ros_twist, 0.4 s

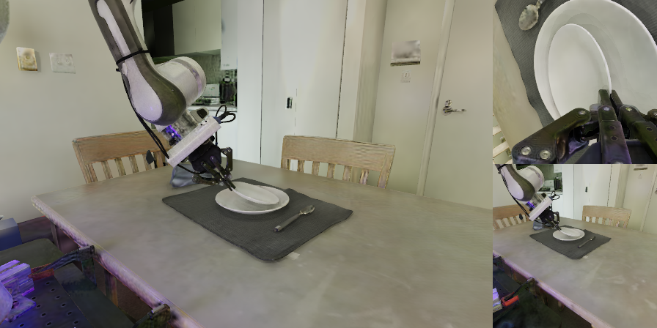R 534 60 64, 48 -39 -78, -62 48 -62, 5. Camera 30 -423 296, 74 63 -24, 65 -76 0

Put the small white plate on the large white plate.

twist: {linear: {x: -0.002, y: 0.002, z: -0.010}, angular: {x: 0.00, y: 0.00, z: 0.00}}
gripper: {position: 0.000}
